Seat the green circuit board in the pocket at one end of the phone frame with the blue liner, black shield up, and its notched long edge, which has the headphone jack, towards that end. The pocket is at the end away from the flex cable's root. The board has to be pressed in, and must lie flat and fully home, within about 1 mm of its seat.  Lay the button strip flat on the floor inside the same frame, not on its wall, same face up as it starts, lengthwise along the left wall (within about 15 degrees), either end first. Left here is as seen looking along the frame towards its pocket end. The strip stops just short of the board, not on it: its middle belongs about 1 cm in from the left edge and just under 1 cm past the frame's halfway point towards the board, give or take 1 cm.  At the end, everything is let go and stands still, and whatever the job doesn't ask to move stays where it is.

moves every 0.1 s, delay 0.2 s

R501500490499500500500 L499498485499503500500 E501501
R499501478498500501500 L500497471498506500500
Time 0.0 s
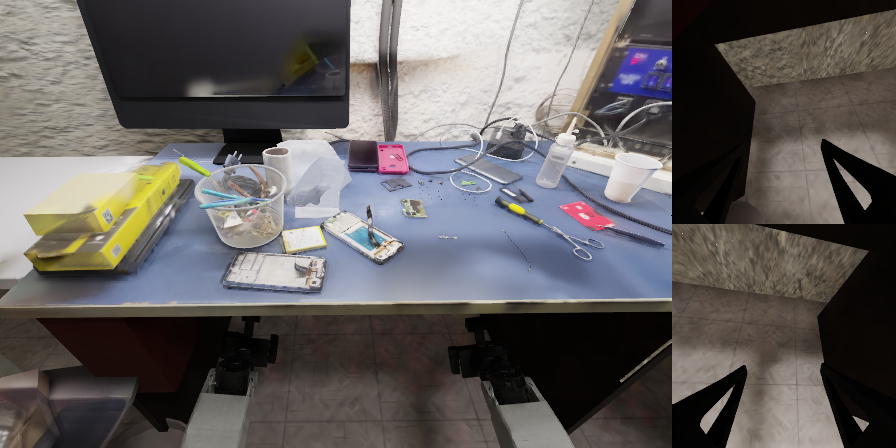C537 R585689362507564576599486503089e579655210 L442682367492560580599515498089e447655212 E500538

R498501472 L497499460496507500500
R498505477498500501500 L496502471497504501500
R498504478497500501500 L497500473498504501500
R498501475497500501500 L501496469498506500500
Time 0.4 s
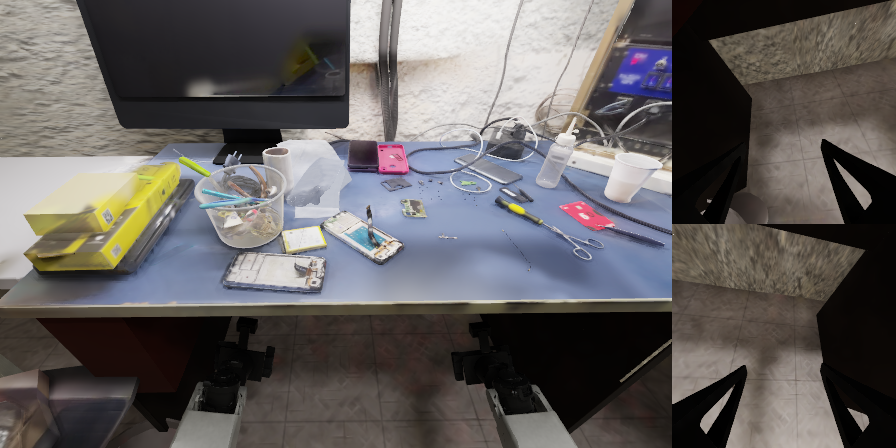C537 R586689355507566575599486503089e579654206 L441682355497563578599515491089e442654205 E500538

R499497473498500501500 L501494463497508500500
R499501479 L496501471497505501500
R498504478498499501500 L496501472497504501500
R498502475498499502500 L500498468497506500500
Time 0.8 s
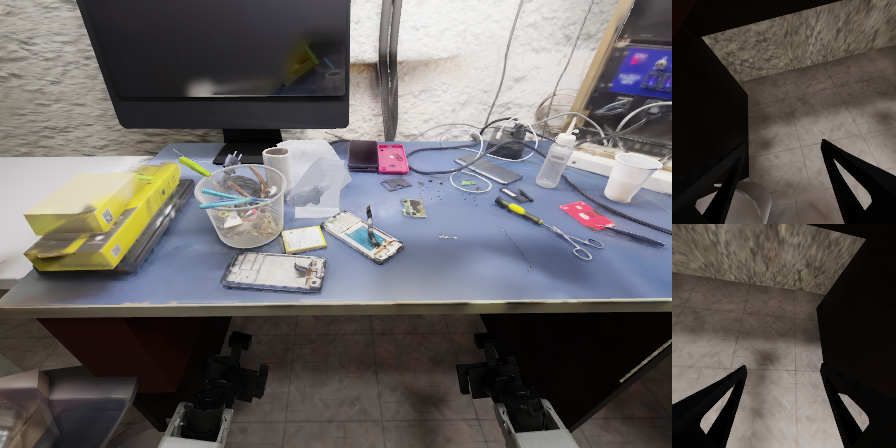C537 R586689347507568573599486504089e580654199 L441680344503565576598514483089e436651194 E500538

R499499473498500501500 L501494463498507500500
R499503478 L497500472498505501500
R498503478498500501500 L499501472497505501500
R498501476498500502500 L500498468497506500500
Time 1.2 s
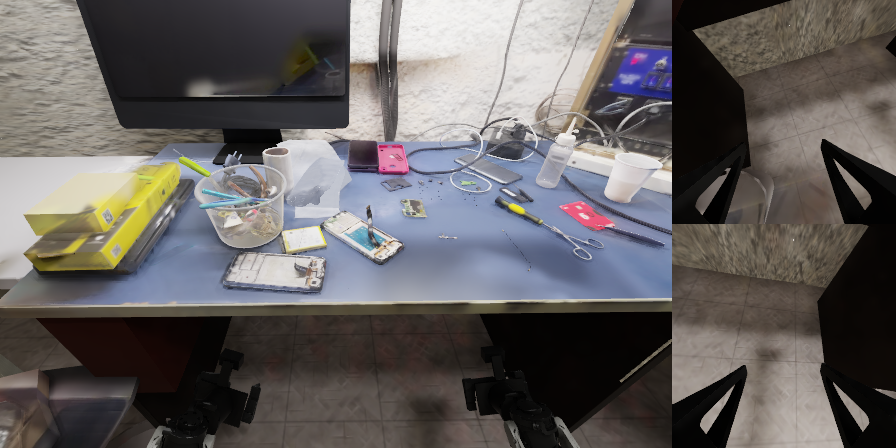C537 R587690338506570571599487504089e581652190 L439680331509568573596514476089e428646183 E500538

R498499473498500501500 L500494463497507500500
R499502478 L498500472497505501500
R498502478497500501500 L501497473497506501500
R499501476 L501491470497508501500
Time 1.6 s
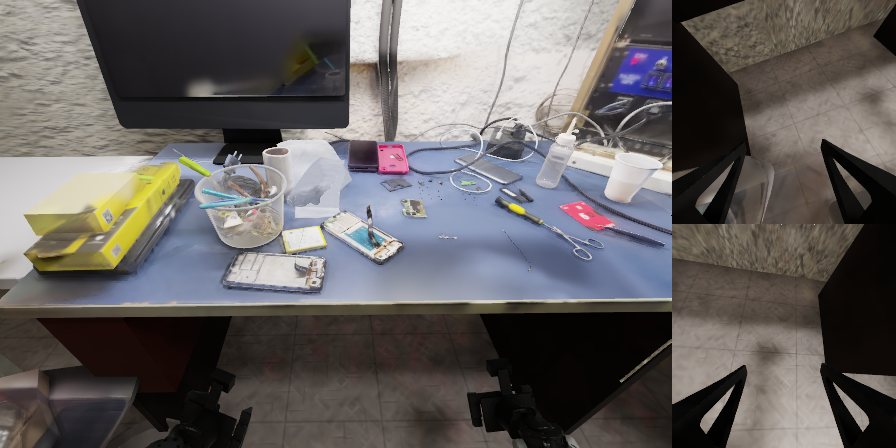C537 R587690329505572569599488505089e581650183 L439678319514571569594513468089e421640173 E500538

R500499473498500501500 L499488464497509501500e468471474
R498502478 L497495473497506502500
R497502489 L500492475496508502500
R497501496 L501483473496510502500
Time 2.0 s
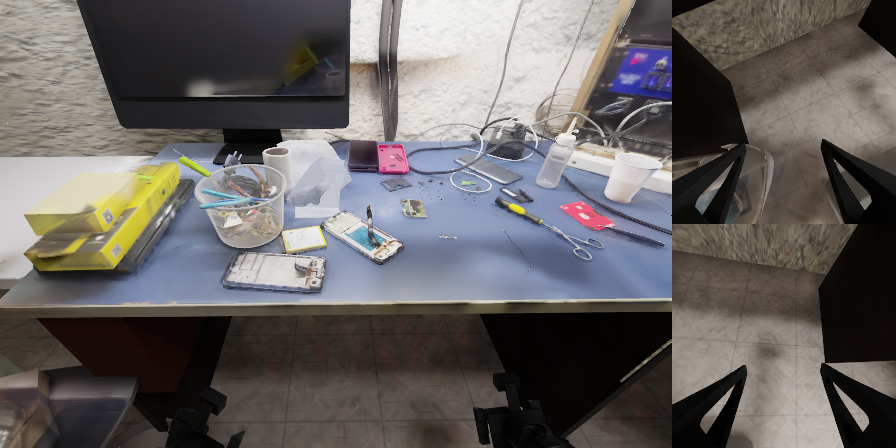C537 R588690322505574567599488505089e581648178 L438675309519574565591512460089e412632167 E500538

R497498500501500502500 L499477469496512503500
R497498500 L499488478496508502500
R498498500 L502486481496508502500
R497498499 L502477481495510502500
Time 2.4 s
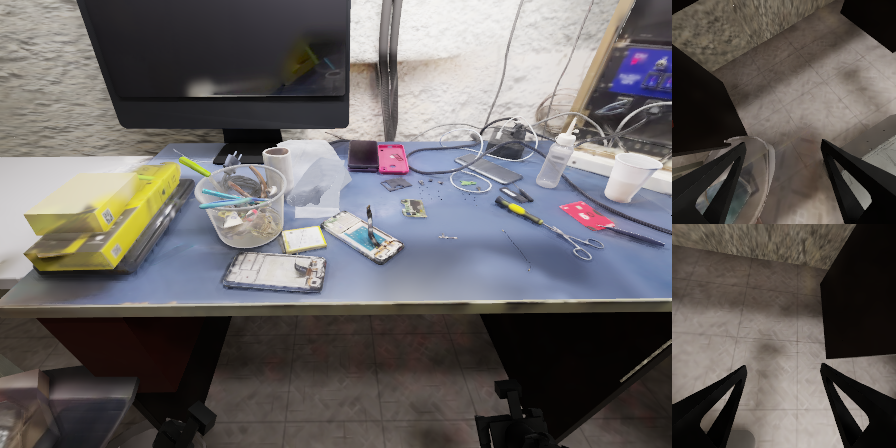C537 R588690321505575566599489505089e581648176 L438667299526578557584512447089e400621162 E500538

R497499500500500502500 L500471480495512503500
L500470483495512504500
L502469485495513504500
L502468488495512504500
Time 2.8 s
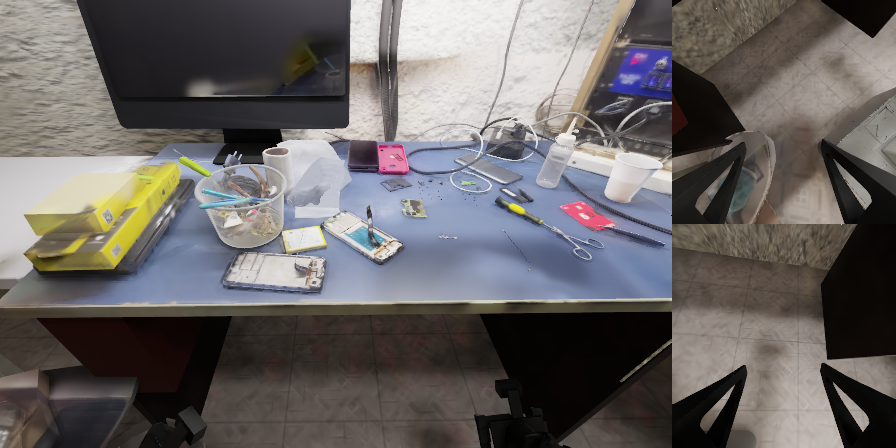C537 R587690321504575567599491505089e581648176 L438656292531582548575510434089e388611164 E500538

L501468493496512505500e473480518
R500500499500500501500 L502467495496512505500e475482521
L501464498496511505500
L502478499498507503500
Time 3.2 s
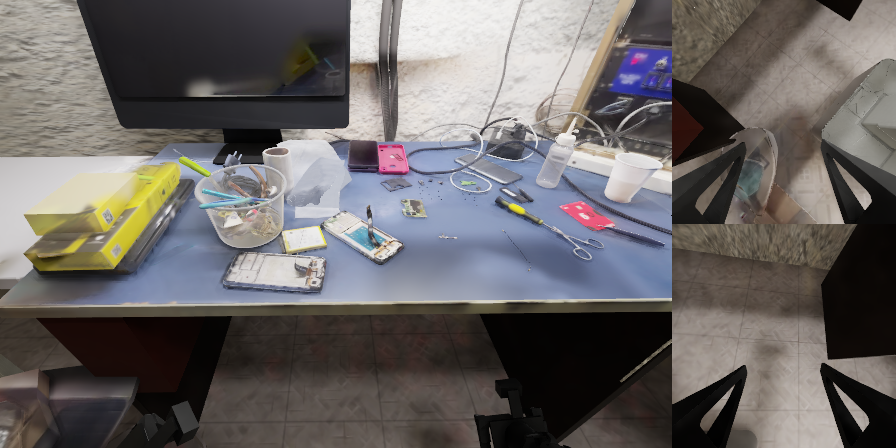C537 R587690321503575567599491505089e581648176 L438644289533587538564509424089e379603169 E500538

R500500500500500501500e506499501 L502478500498508503500
Re506499501 L503473496496510503500e485489521
L498464501497511506500e478480529
L501475504500507504500
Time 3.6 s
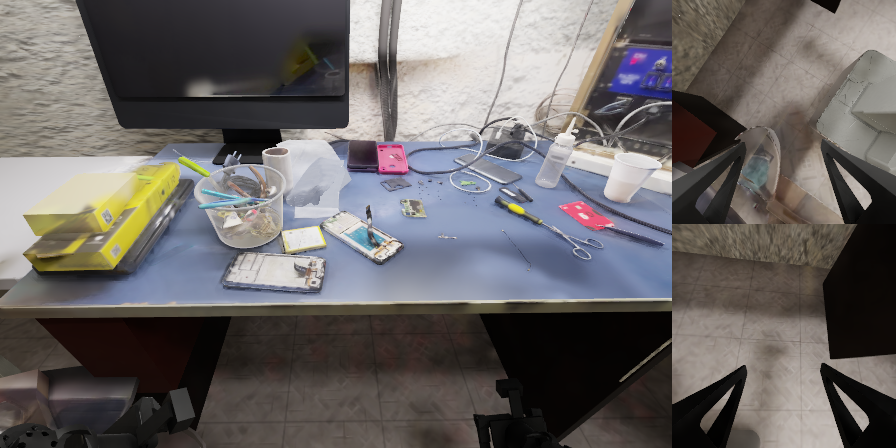C537 R587690321502575567600493505089e582648176 L438634288533590528554507416089e371596177 E500538

R500500500500501501500 L502477501498508504500
L502473496495510504500
L501464497496512506500
Re506499501 L502478498497509505500
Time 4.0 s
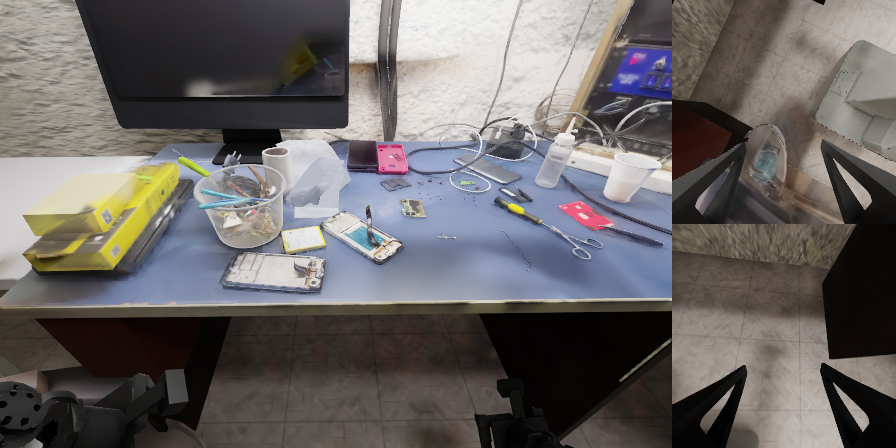C537 R587690321503575567600493505089e583648176 L438621290532592524545508411089e363586186 E500538

Re507499501 L503481496497508504500
R502500500499500501500 L502475494496510504500e494491521
L499464501499511506500e493491527
R498500501 L501473504501507504500
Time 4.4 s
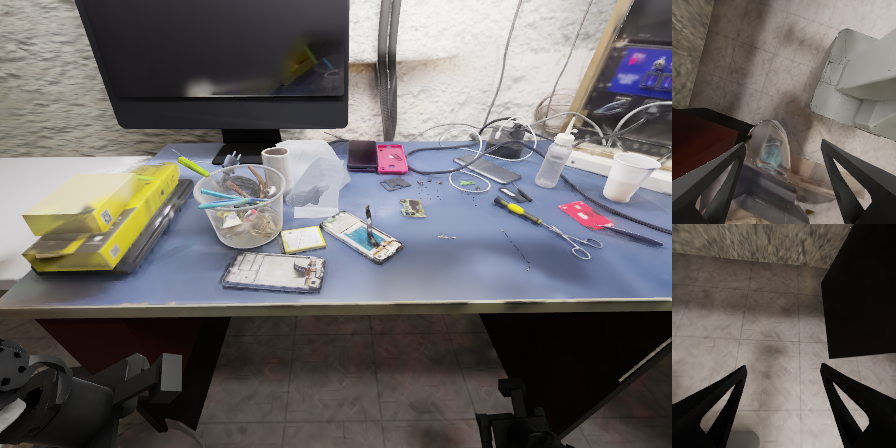C537 R588689321503574567600493504089e583647176 L438610288528595515533506406089e357575195 E500538

L501473505501507504500
L502471502498510505500
L502464503499512507500e494481535
L501477505500507505500e497491525
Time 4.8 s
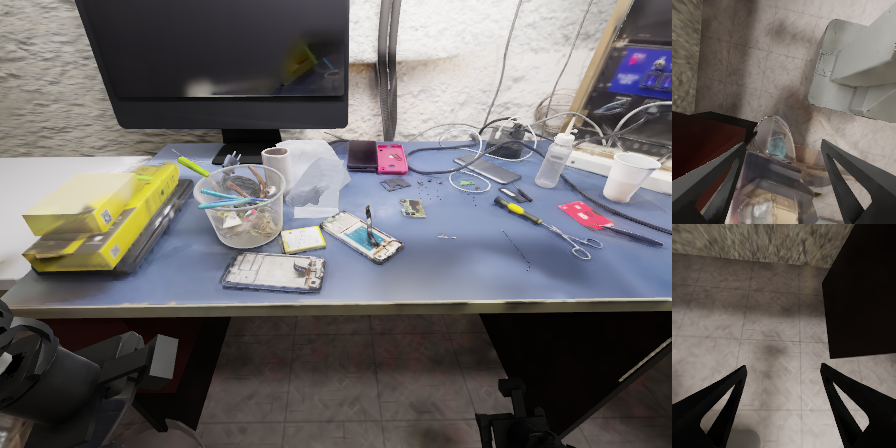C537 R587690321502575566600494504089e584647176 L439597288524597510518505402089e355570205 E500538

R500500500500500501500 L505473505500508505500e497484528
Re507498499 L509464508501510506500
Re508498499 L510460511502512507500
R502499500 L507475507501508505500
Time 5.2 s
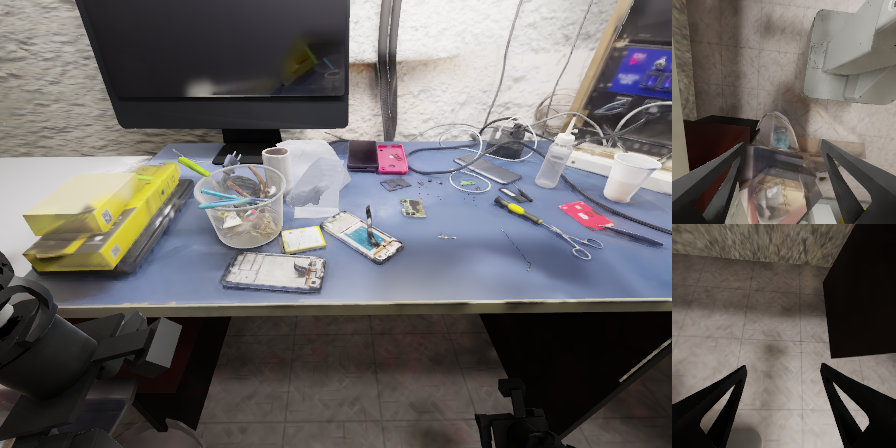C537 R587690321501575566600495504089e584647176 L442586290518598507507505400089e354561216 E500538

L511480508500506504500
L517478509499507504500
R500500500500500501500 L522473513499509506500
L516478511501507505500e507456529
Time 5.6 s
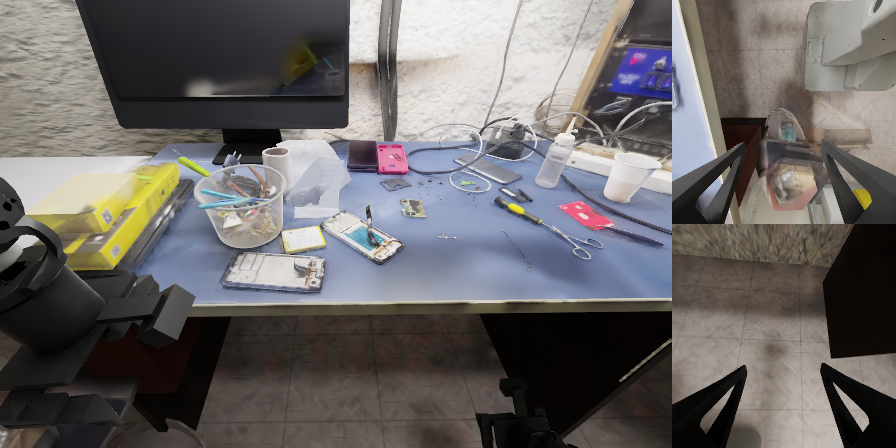C537 R588689321501575566600495504089e585647176 L447577292514599504497504400089e354547228 E500538

L520483512501506504500e511453528
R499500500500500501500 L525483515501506504500
Re509498500 L530481519501506505500e522439537
Re510498500 L523488514500505504500e519451526
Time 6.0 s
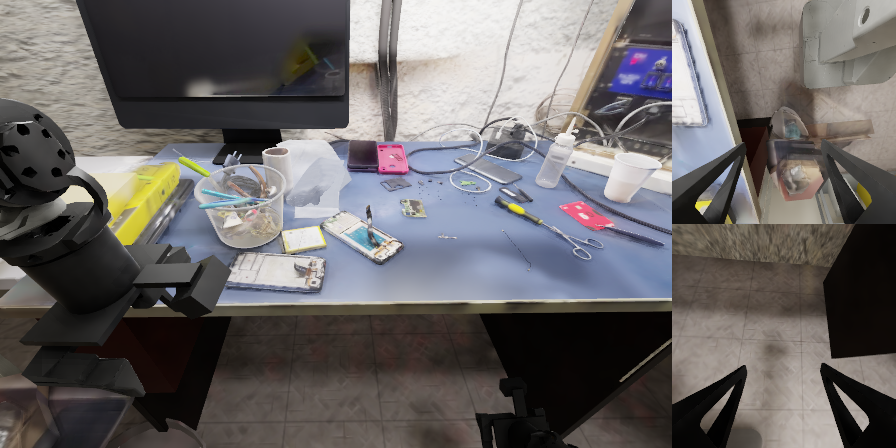C537 R587689321501575566600496503089e586647177 L455570297511599504489505401089e358530240 E500538

L525492514499504503500e522452527
R501500500500500501500 L529492517500503503500
L531493518500503503500
L521499511499502503500
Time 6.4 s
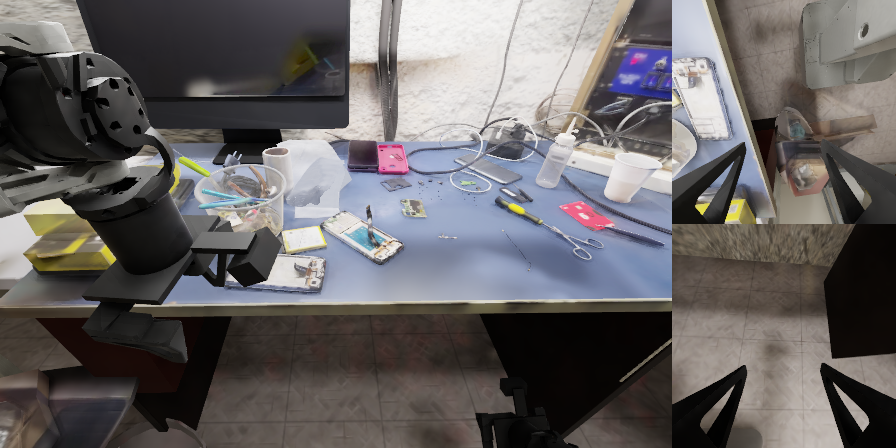C537 R587689321500575566600496504089e588647177 L466566303508600504484505401089e366515250 E500538

L521502511e524468519
Re510498500 L527501515499501501500e529464521
R500500500500500502500e511497500 L533497519500502503500e537461527
L525495514501502502500
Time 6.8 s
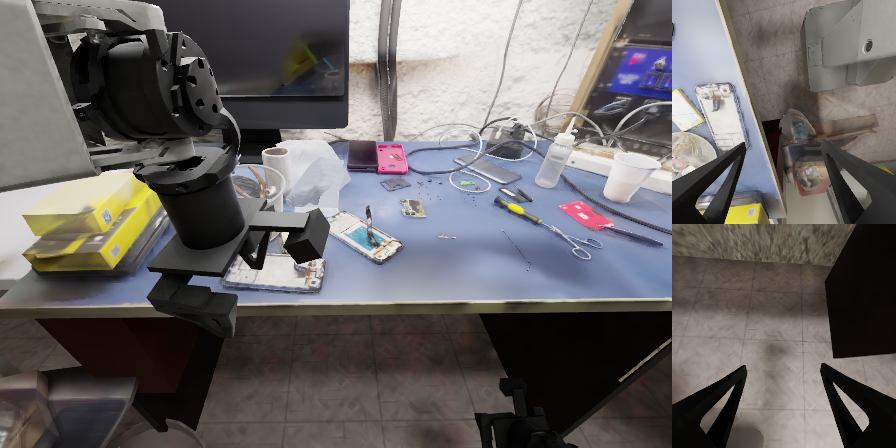C537 R587689322500575566600497503089e589646177 L476567308507600502484503401089e375504260 E500538

L524499513500502502500
L527501516e533472519
L532502518e542466520
Re510497500 L523499512500502503500e535468511
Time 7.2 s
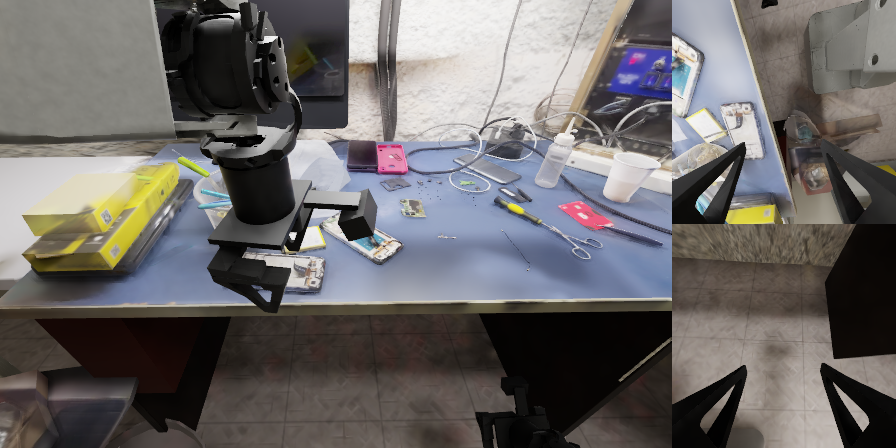C537 R587689322499575566600498504089e591646177 L485565313506600502482503402089e385494266 E500538

Re512497500 L525495513501502502500
R501501499500500500500 L528496516501501502500
L531500519500501502500e543475515
L521503512e538473505
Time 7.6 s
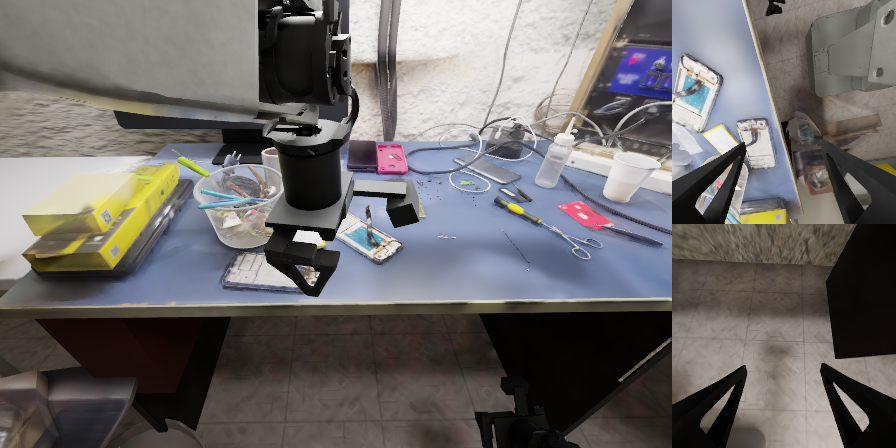C537 R588689322499575567600498504089e593646177 L496564319504600503481504402089e399484272 E500538

Re512497501 L523500513e539474504
R500500500500500501500e514496501 L529494516501502501500
L531496519
L522500513500502501500e536483504
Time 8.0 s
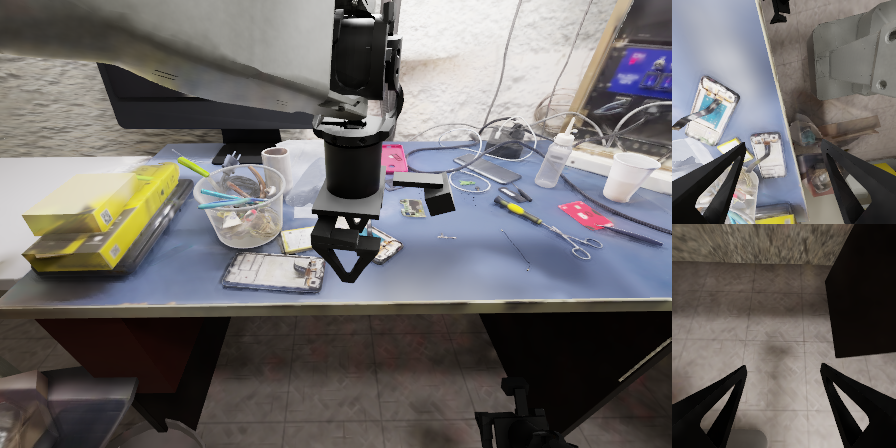C537 R586689321498575566600500504089e594645177 L506564324503600502480503402089e412477276 E500538

L517503509e535482500
R499500500500501501500e512497502 L515499511501501503500
Re514496502 L519495508
L514498508
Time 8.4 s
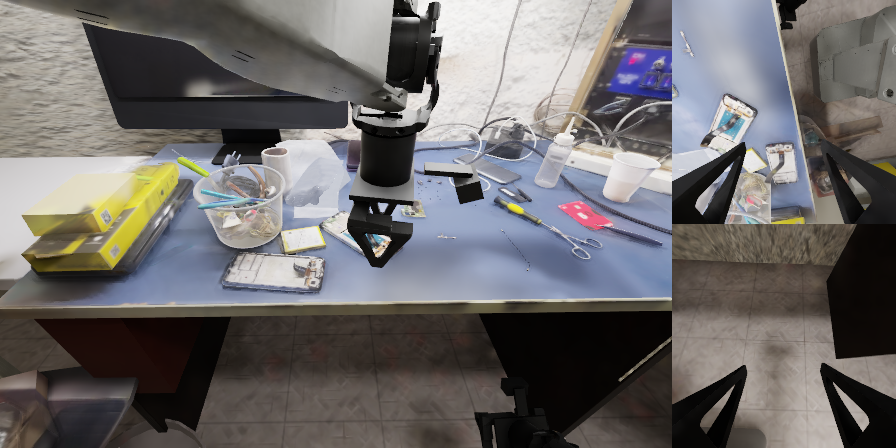C537 R587689322498575567600500503089e597645177 L516564329501600502478503402089e425472279 E500538

L509500506e523488495
L507501505e523486493
Re513496502 L506499505
Re516495502 L510496503
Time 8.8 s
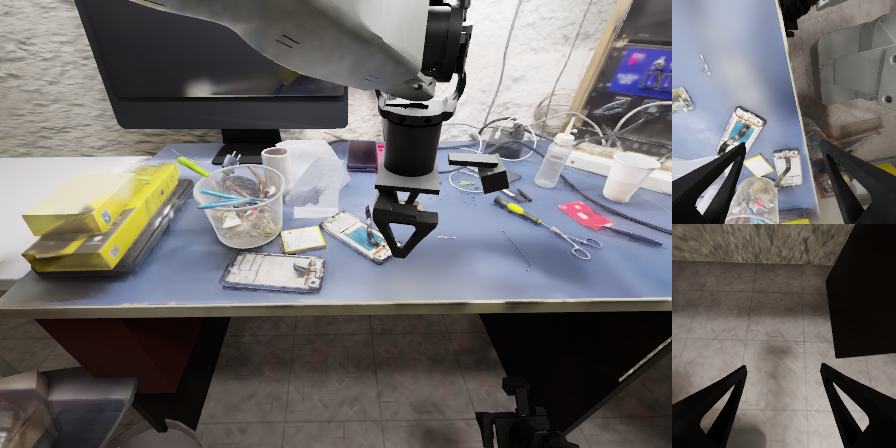C537 R588689322498575566600500503089e599644177 L519565331501600500479501402089e432470279 E500538

L506498505
L505499505500501501500e517492495
L504500504e517490493
Re511496502
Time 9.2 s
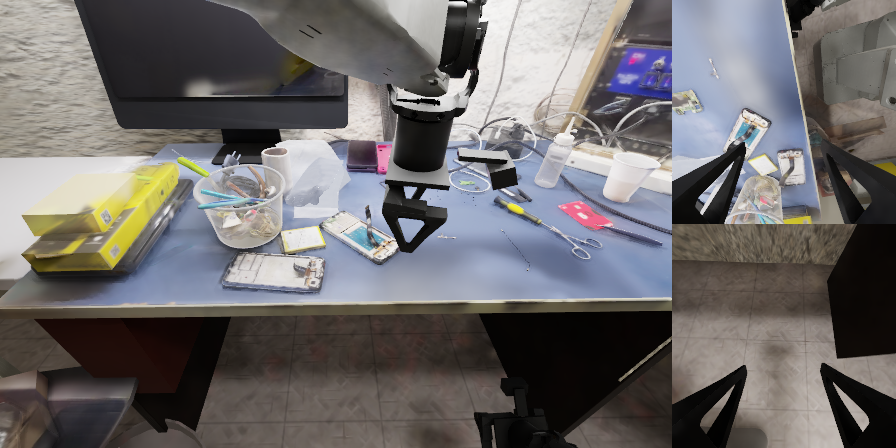C537 R587689321498575566600500504089e603643178 L522564333501600501477501403089e437467278 E500538

Re511496502 L502498500
L499498501
L499498501
L499499501
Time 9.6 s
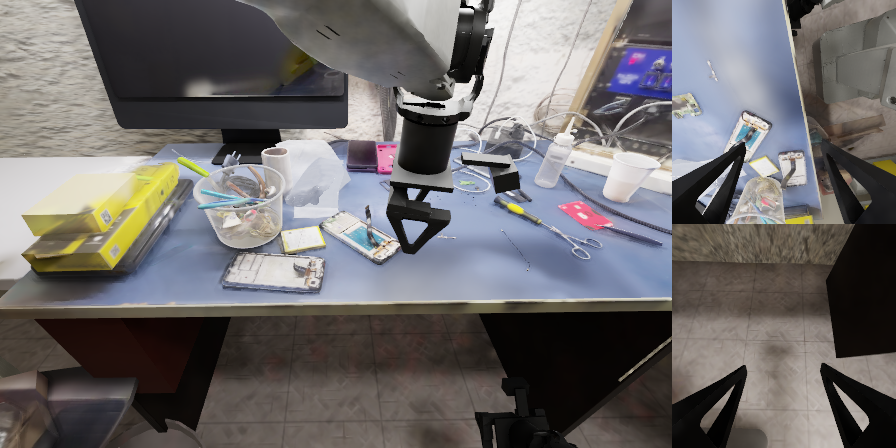C537 R588689322498575566600500503089e604642178 L523564332500600502477501403089e440466277 E500538

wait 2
B505500500
B510500500
B515500500
B518500500
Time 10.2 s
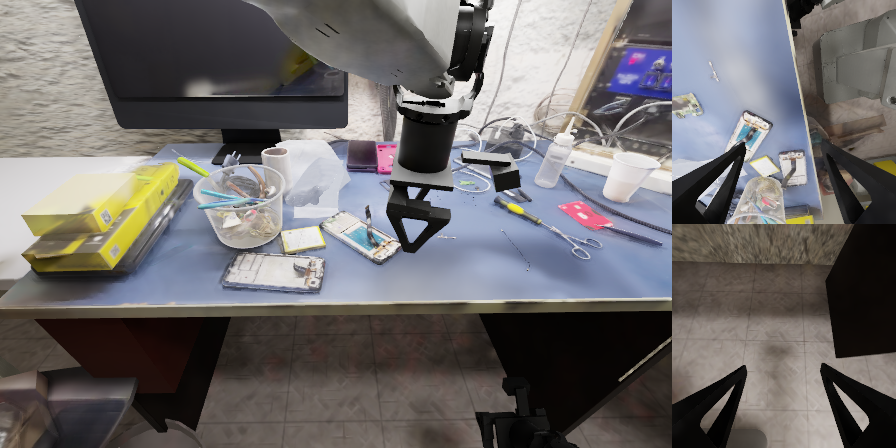C537 R587689322498575566600500503089e604642179 L523564333500600502476502403089e440466278 E500538

B519500500
B519500500
B519500500
B519500500
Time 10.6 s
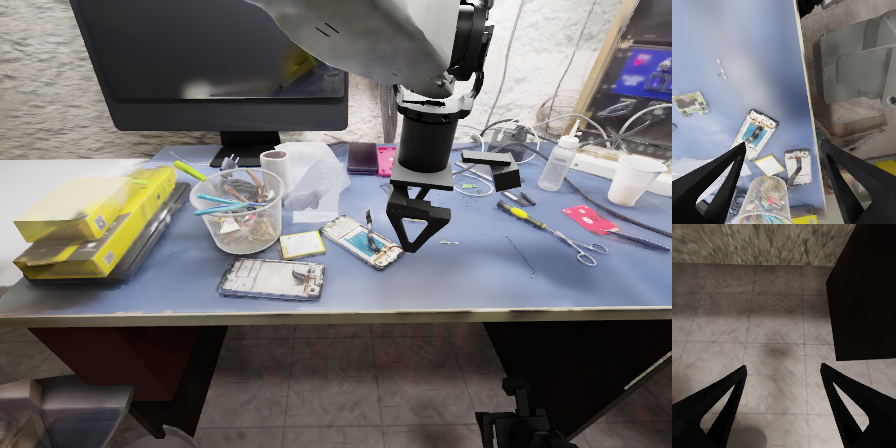C537 R592689325498575566600500503089e609641181 L527563336500600502477502403089e444465280 E500538

B520500500
B520500500
B520500500
B520500500
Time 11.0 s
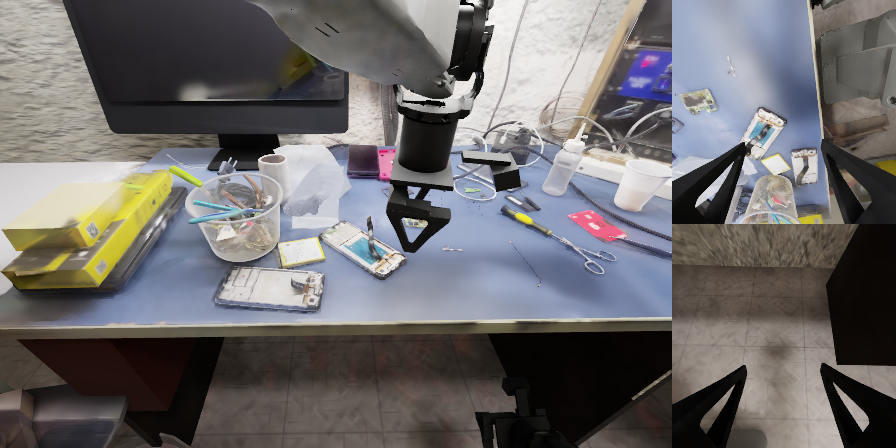C538 R590692321498575566600500503089e607645177 L525566332500600502477502403089e443468276 E500538

B519500500
B519500500
B519500500
B520500500
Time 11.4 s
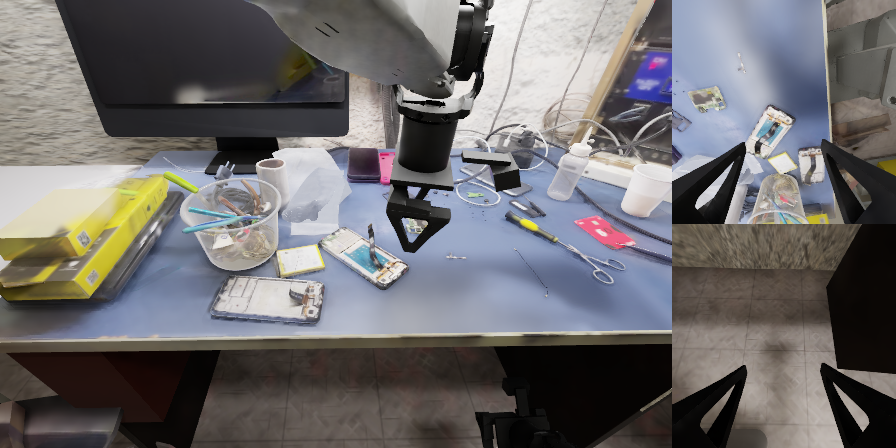C537 R590689322498575566600500502089e606642178 L525564333500600502476502403089e442466278 E500538

B520500500
B520500500
B520500500
B519500500
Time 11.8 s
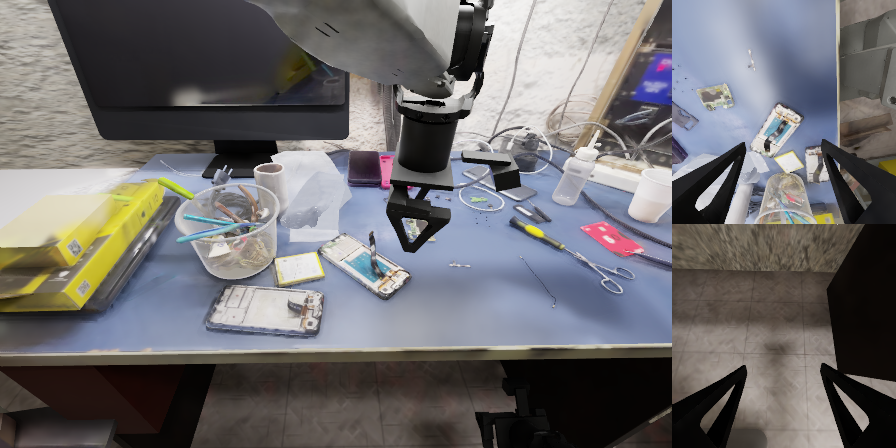C538 R590691318498575566600500503089e606643175 L525565330500600502476502403089e442467274 E500538

B519500500
B519500500
B519500500
B520500500
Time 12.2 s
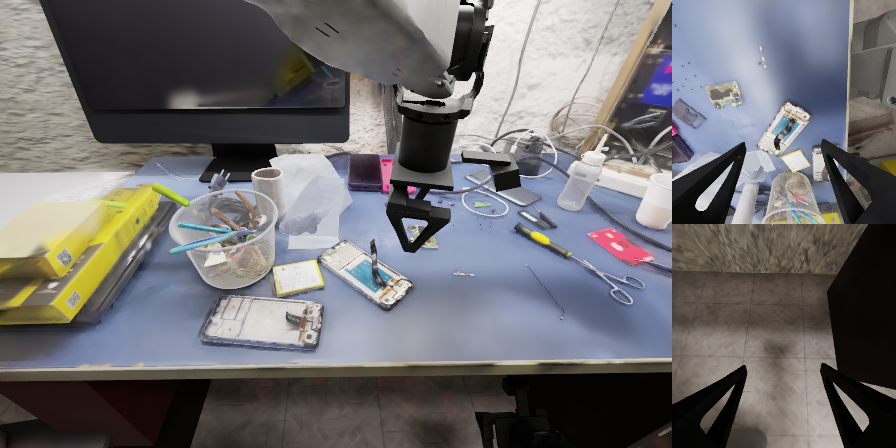C537 R589686324498575566600500503089e607639181 L524560335500600502477502403089e442463279 E500538

B520500500
B520500500
B520500500
B520500500
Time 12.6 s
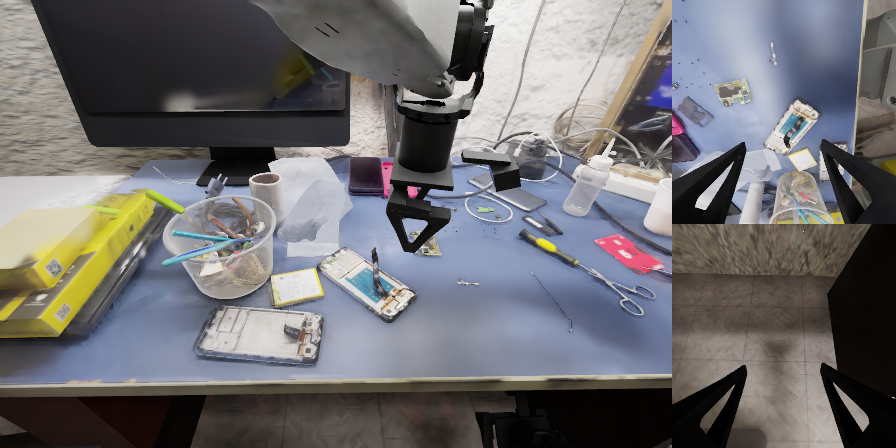C538 R590690323497575566600500504089e609643180 L526564333500600502478502403089e444466277 E500538

B519500500
B519500500
B519500500
B520500500
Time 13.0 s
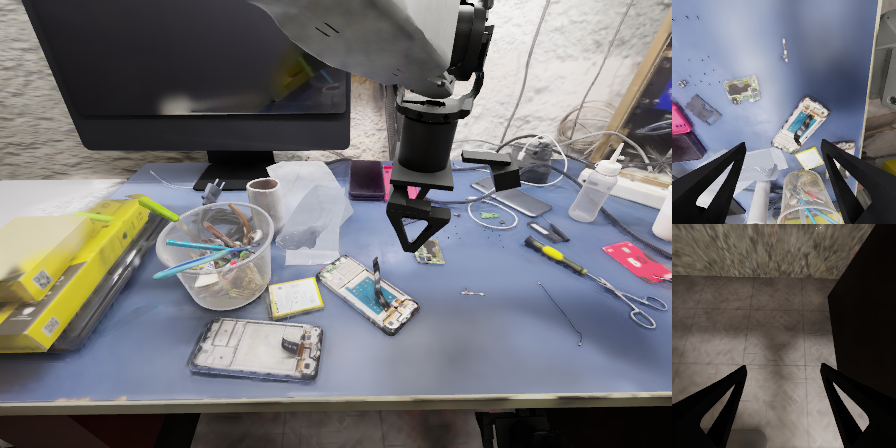C538 R590690319498575566600500503089e607643176 L525564330500600502477502403089e443466274 E500538

B520500500
B515500500
B510500500
hold
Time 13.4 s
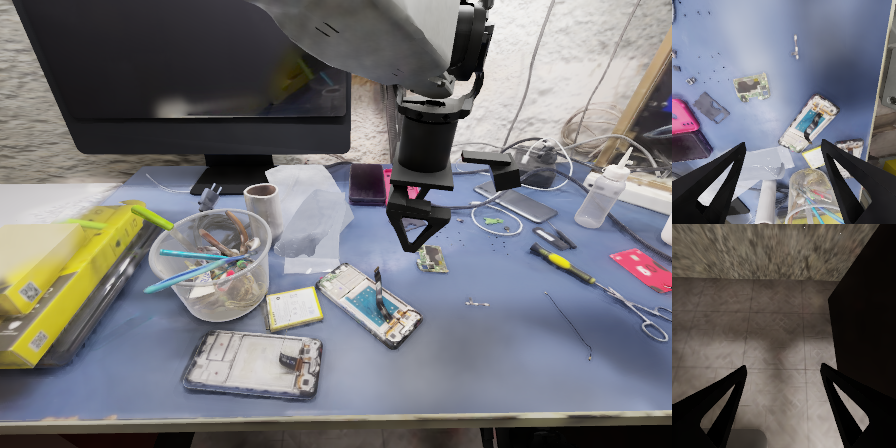C538 R592694324498575566600500504089e610647180 L527568334500600502477502403089e445470277 E500538

hold
hold
hold
hold
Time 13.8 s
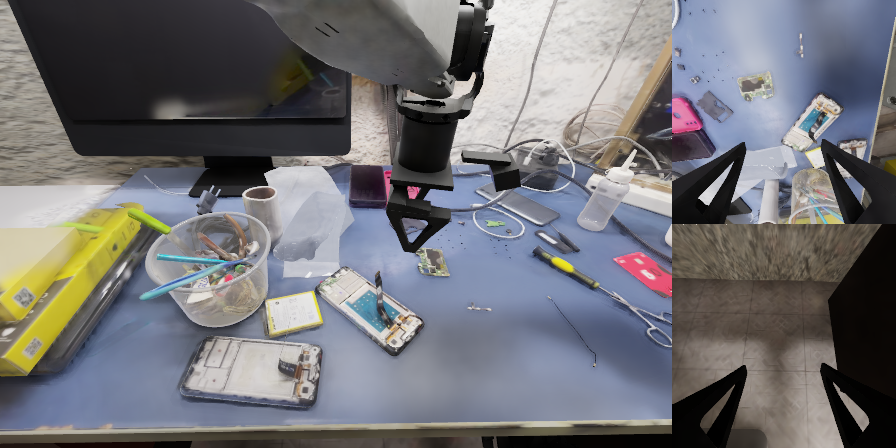C538 R588691321498575566600500503089e606644178 L524565332500600502477502403087e443469278 E500538

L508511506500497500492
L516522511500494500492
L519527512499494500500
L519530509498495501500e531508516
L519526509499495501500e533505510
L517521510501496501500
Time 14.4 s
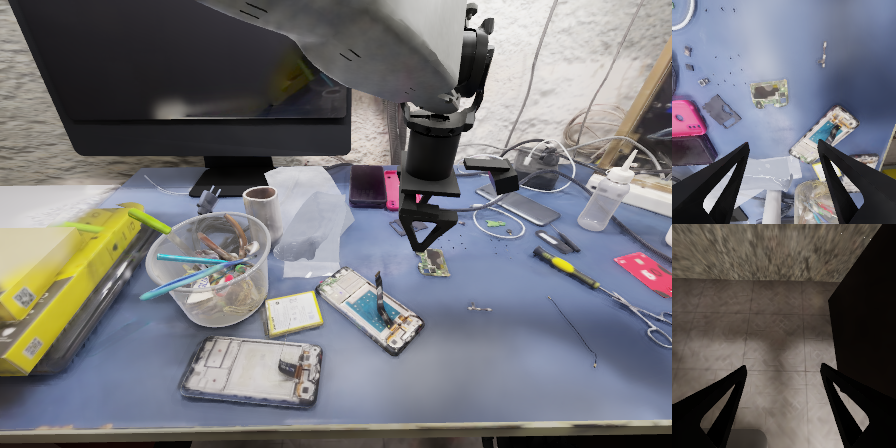C538 R589691321498575566600500503089e606644178 L530574336501600500486501401081e448471282 E500538

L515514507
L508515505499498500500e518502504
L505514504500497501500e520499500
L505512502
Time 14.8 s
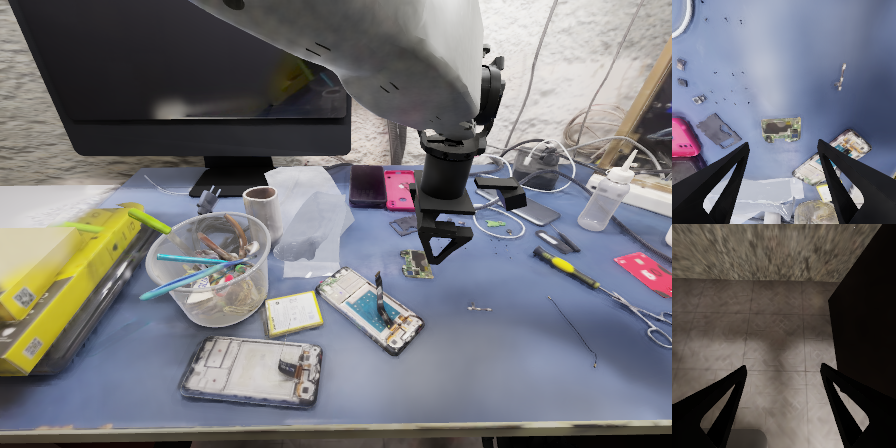C538 R589691321498575566600500503089e606644178 L535581340502600501490501400081e456473286 E500538

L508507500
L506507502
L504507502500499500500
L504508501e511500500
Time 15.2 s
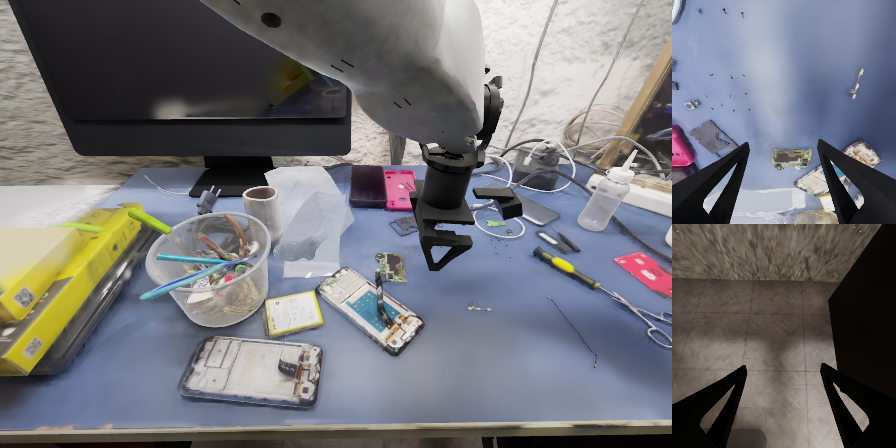C538 R589691321498575566600500503089e606644178 L536584341500600502491502400081e461474286 E500538

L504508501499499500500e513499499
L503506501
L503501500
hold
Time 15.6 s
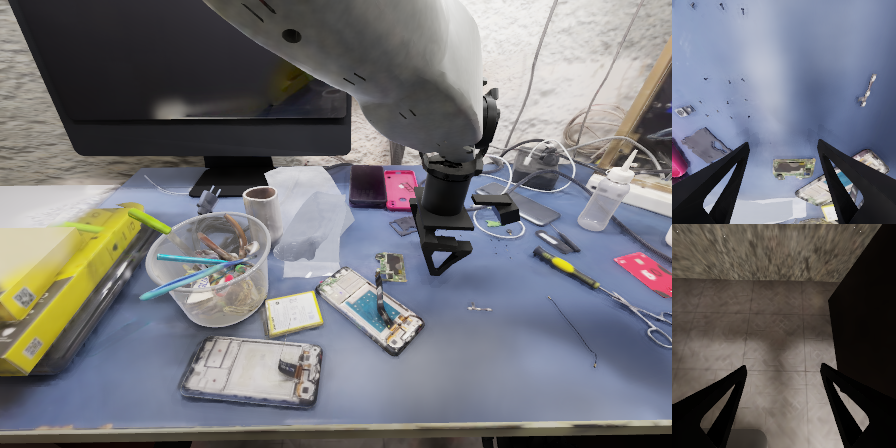C538 R589691321498575566600500503089e606644178 L537588341500600501492501400081e463475287 E500538

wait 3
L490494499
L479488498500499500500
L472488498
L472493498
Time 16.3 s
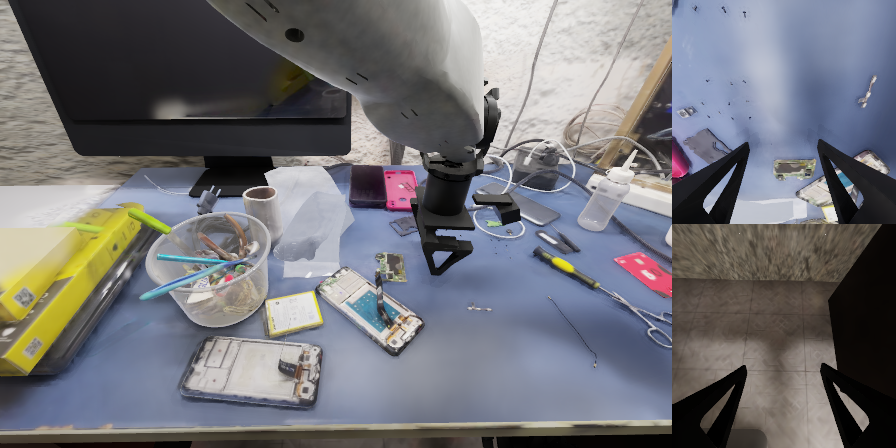C538 R589691321498575566600500503089e606644178 L533585341500600502493502400081e460473285 E500538

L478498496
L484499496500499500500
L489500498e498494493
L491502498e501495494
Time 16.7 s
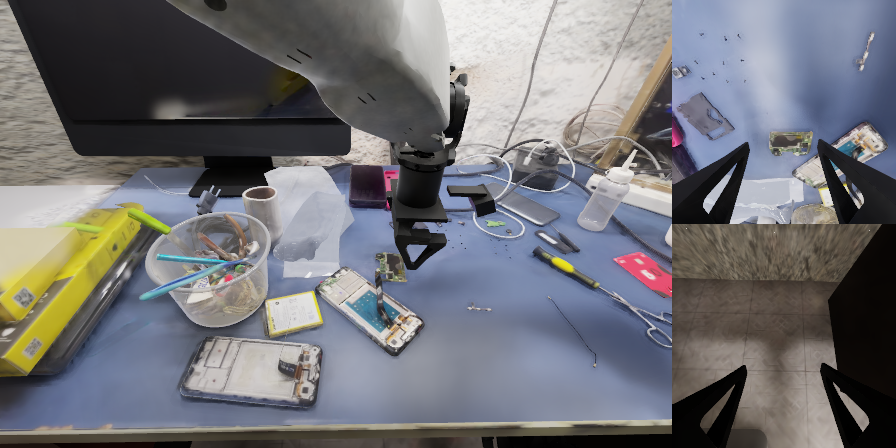C538 R589691321498575566600500503089e606644178 L525584341501600501494501400081e455471282 E500538

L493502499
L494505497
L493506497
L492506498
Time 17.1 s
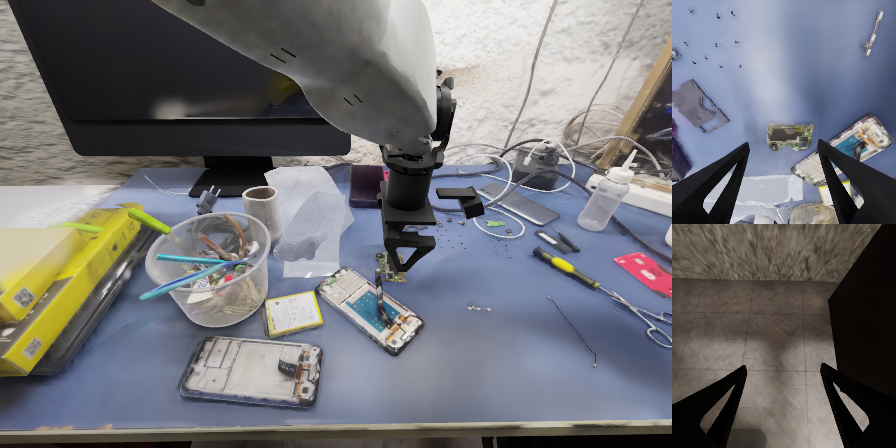C538 R589691321498575566600500503089e606644178 L523585340501600502494502400081e454470281 E500538

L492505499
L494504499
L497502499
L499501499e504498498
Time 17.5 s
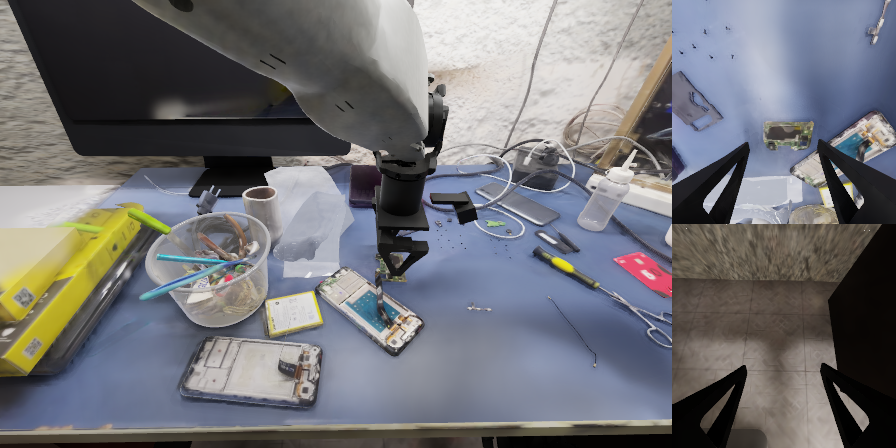C538 R589691321498575566600500503089e606644178 L521586340501600502495502400081e453470281 E500538

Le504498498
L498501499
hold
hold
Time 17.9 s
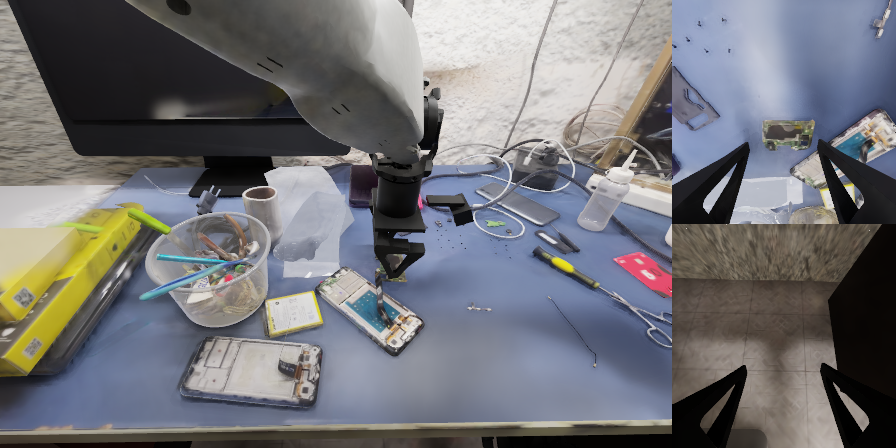C538 R589691321498575566600500503089e606644178 L520587340501600502495502400081e453470281 E500538

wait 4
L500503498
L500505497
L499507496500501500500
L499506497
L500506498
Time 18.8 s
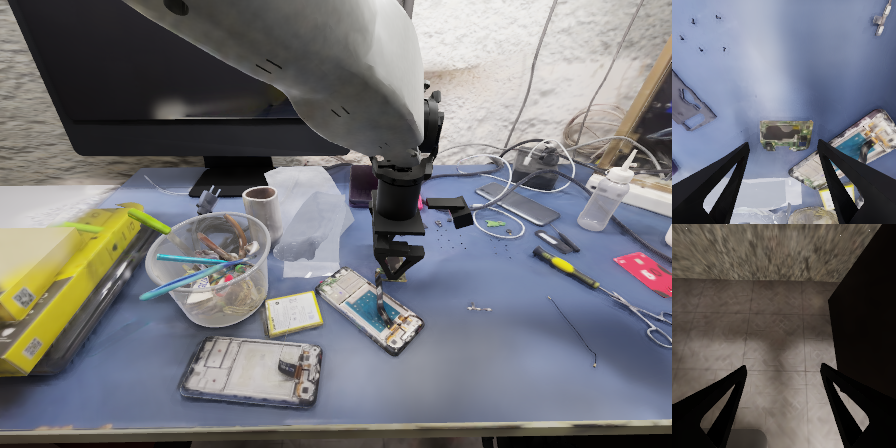C538 R589691321498575566600500503089e606644178 L520588339500600502494502400081e453470281 E500538

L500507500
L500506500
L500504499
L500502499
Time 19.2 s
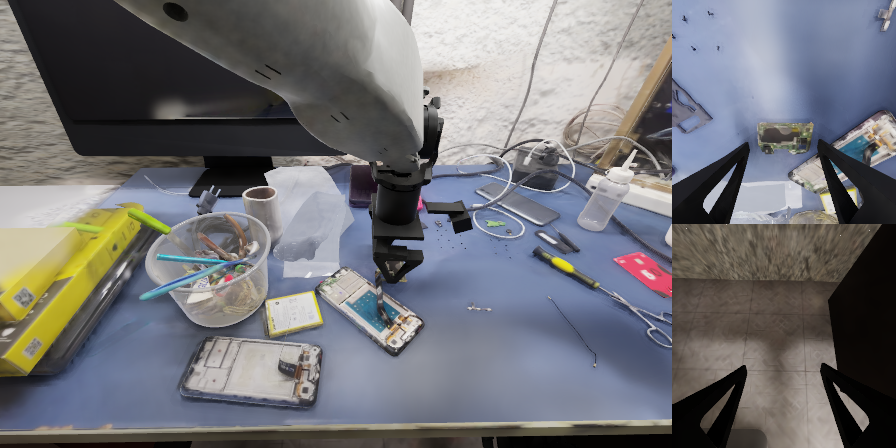C538 R589691321498575566600500503089e606644178 L520589339500600503494503400081e453470282 E500538

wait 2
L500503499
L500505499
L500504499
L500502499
